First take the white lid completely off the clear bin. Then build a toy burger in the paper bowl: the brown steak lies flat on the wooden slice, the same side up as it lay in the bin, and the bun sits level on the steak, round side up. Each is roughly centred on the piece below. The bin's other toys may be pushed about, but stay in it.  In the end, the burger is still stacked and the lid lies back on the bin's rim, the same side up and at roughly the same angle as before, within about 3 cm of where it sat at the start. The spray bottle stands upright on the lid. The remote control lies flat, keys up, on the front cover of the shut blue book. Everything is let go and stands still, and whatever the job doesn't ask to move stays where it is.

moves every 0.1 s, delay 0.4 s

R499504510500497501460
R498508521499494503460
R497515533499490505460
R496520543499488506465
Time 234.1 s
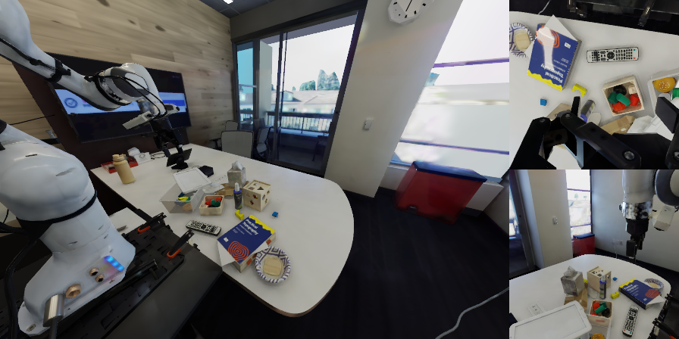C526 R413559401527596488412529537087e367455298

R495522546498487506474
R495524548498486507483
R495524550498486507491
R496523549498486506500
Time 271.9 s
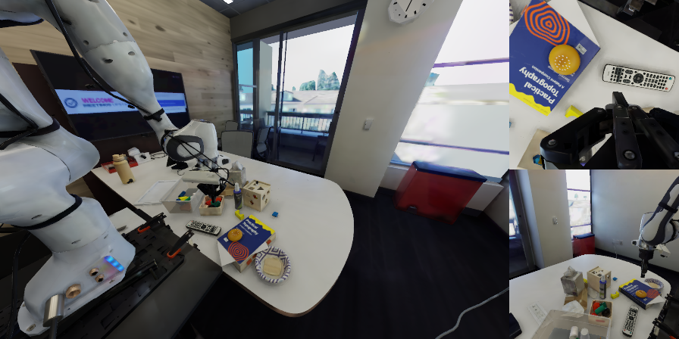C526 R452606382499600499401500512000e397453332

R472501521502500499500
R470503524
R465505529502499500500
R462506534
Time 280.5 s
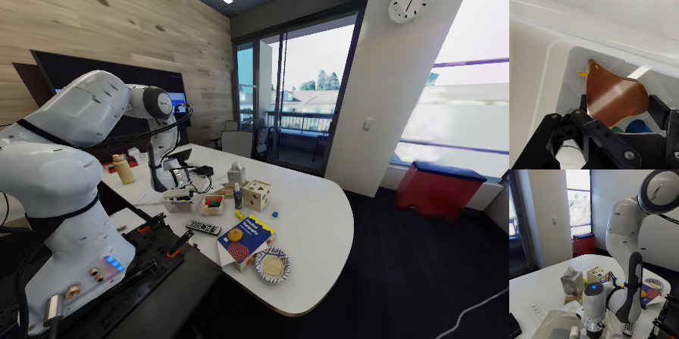C526 R382665441504600502403504475072e398501393

R500506497
R500506497
R500506497
R500506497
R500506497
R499495495498500501490
R498484492497500501490
R498463493497500501490
R499443497
R502422501
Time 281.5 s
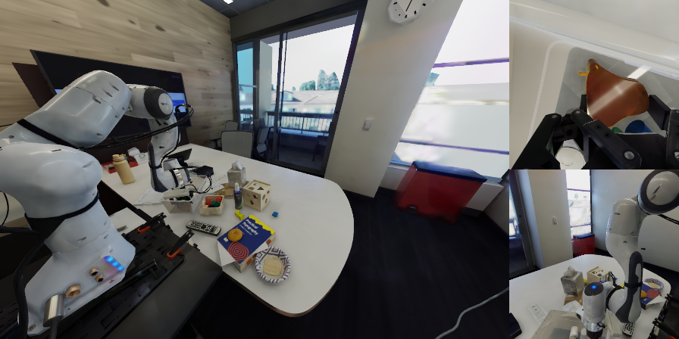C526 R382665440504600501403504475072e399501393

R504408502
R505426498
R506431493
R506437490
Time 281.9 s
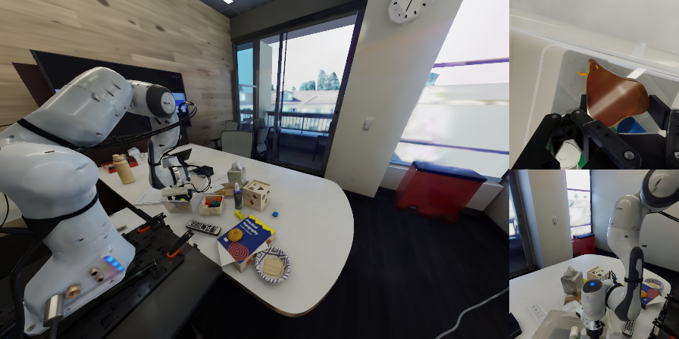C526 R380660440502600498403502477072e403497390

R517449483501498499490
R529460477502497499490
R538470471502497499490
R540478469
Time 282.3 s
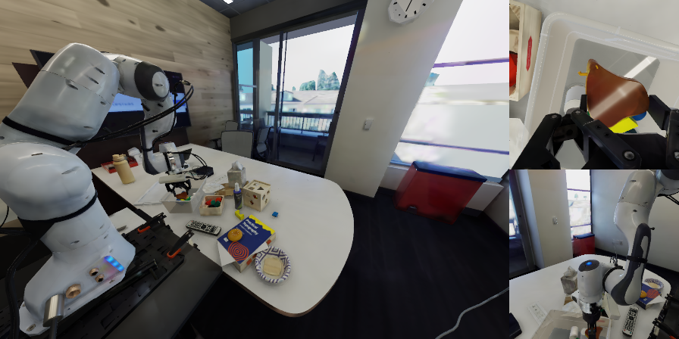C526 R381640442503600499403502477072e406483380

R540482470503498501490
R539484471503498500490
R540485471503498500490
R540486471503498499490
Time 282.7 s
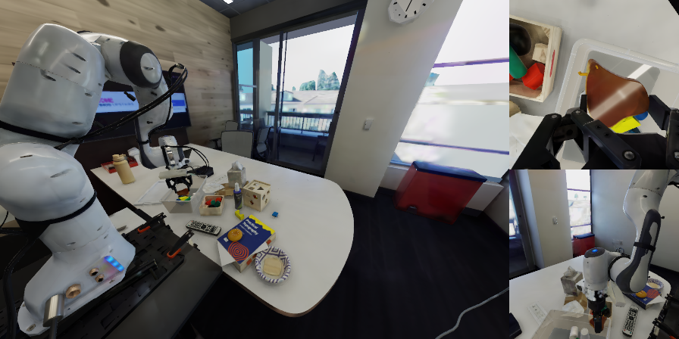C526 R389632437504600499403504476072e407475372

R539486473503498499490
R539486473504498499490
R540486473504497499490
R539486474504497499490
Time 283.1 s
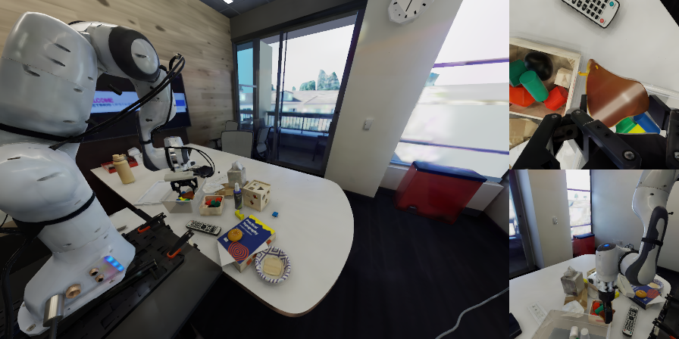C526 R400631427503600498403503476072e411472366

R540486474504497499490
R540486474504497499490
R539486475504497499490
R540487474503498499490
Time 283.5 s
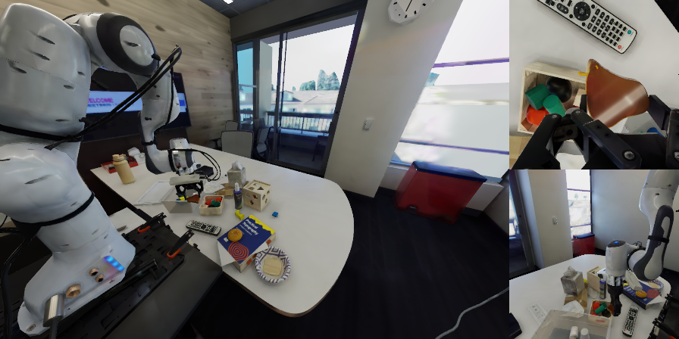C526 R412631419503600498403503476072e414470362

R541487474503498499490
R539487475504498498490
R540488475504497498490
R540488475504497498490
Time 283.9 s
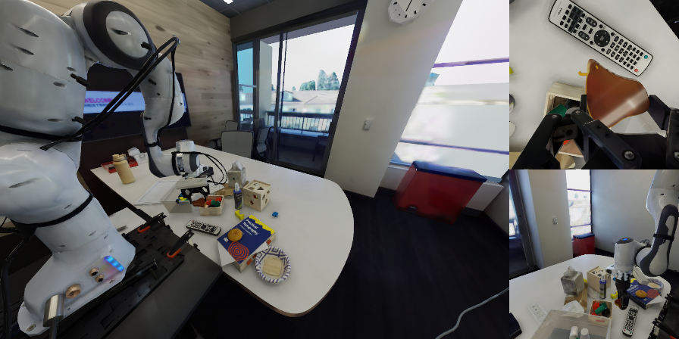C526 R423631410503600498403502476072e418468356

R539488476504497499490
R541490478504498499490
R543493480504499499490
R542495483504499499490
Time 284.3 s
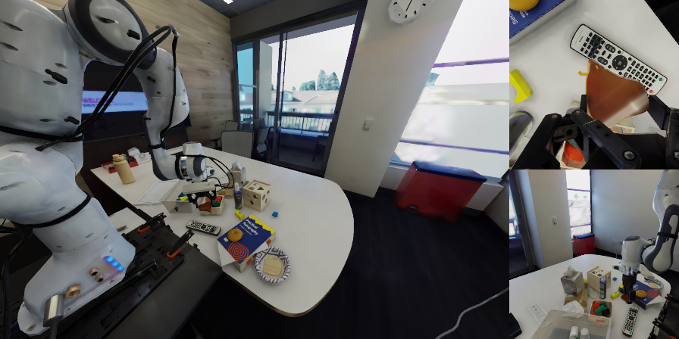C526 R434631401502600498403502476072e422468351

R543495483503499500490
R544496484503498500490
R542497485
R541497483
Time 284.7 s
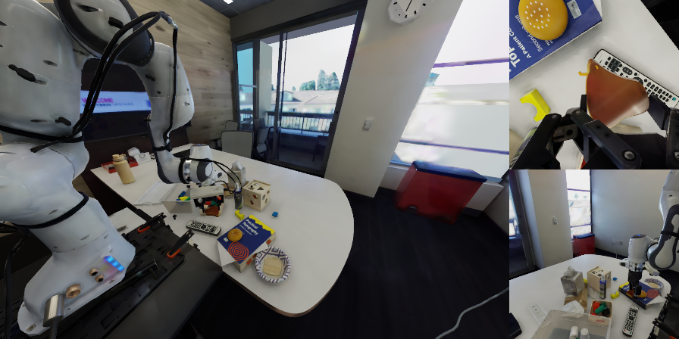C526 R446631393502600498403502477072e426468346

R541497481
R541496480501499500490
R543496479
R544496479
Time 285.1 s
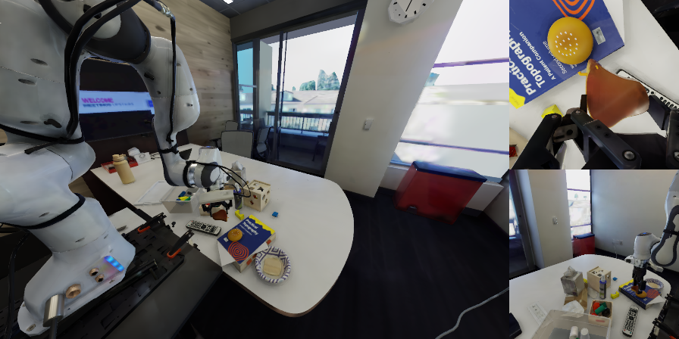C526 R457632385502600500403502476072e431468340

R543496480
R543496480
R544497479
R543497480
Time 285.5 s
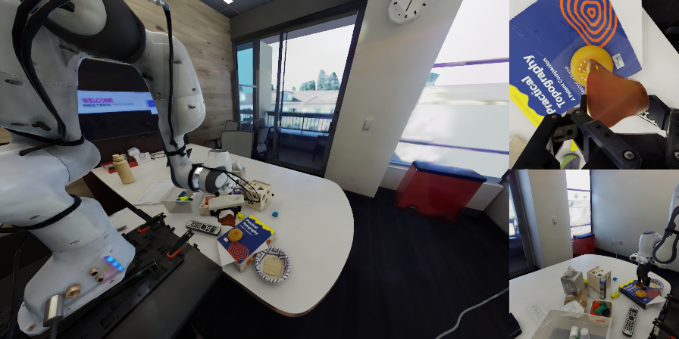C526 R468632377502600499403501476072e434470334

R543497479
R544497479
R543496480
R544498480
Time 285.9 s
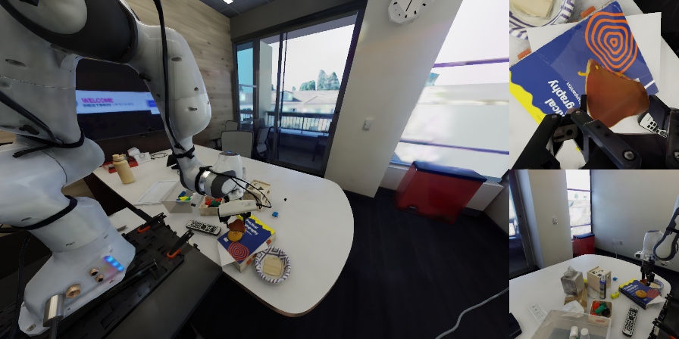C526 R480632369502600499403501476072e438471327

R544499480
R543501481
R542505480
R541509478
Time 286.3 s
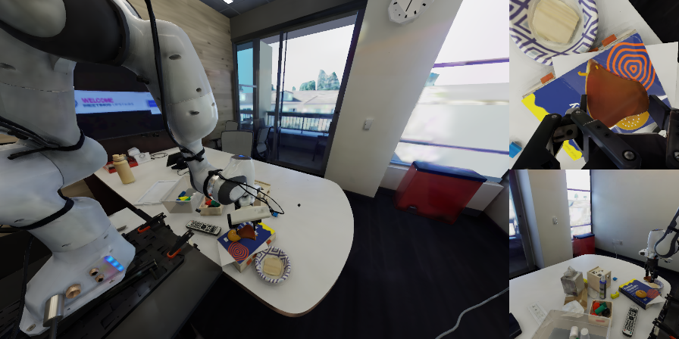C526 R491632360502600499403501476072e441473322

R533508484502498499490
R532515488502498498490
R533522490501497498490
R536526491501497497490
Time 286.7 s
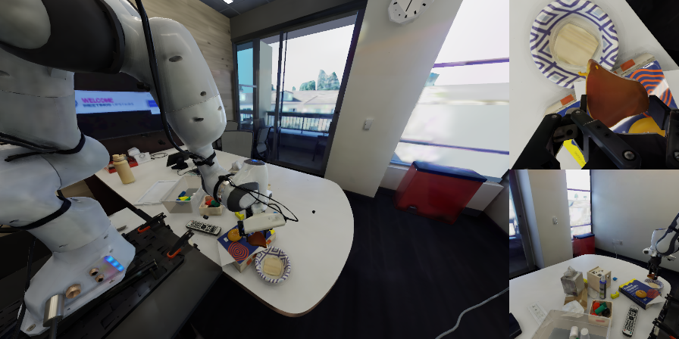C526 R502634352502600499403502476072e444477317

R533534492501497497490
R529541494501498496490
R525543497500498496490
R521541500500498496490
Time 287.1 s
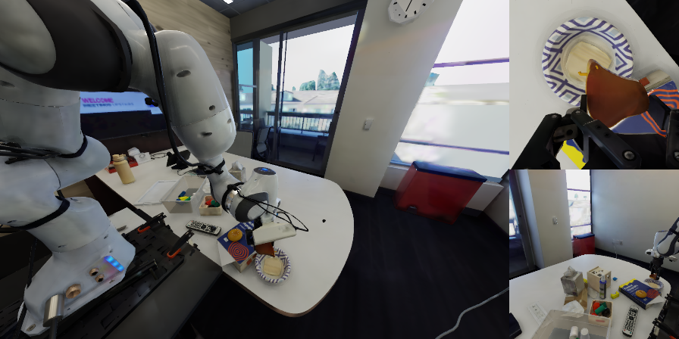C526 R510639346502600499403501476072e449483313

R519535503500498496490
R517522504500498496490
R516516504500499496490
R516513503500499495490
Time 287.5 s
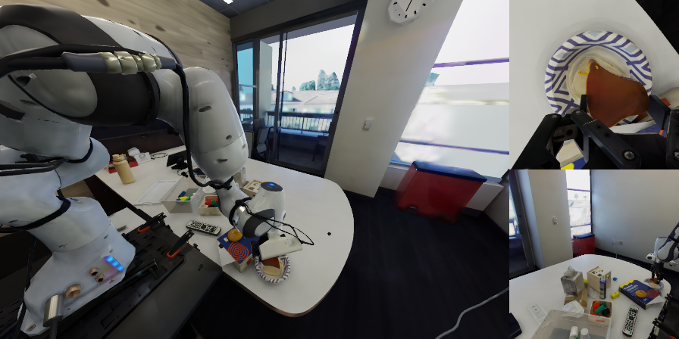C526 R514651343501600499403501477072e455492313

R515511502500499495490
R514510502500499496490
R513509503500499496490
R512509503500499496490
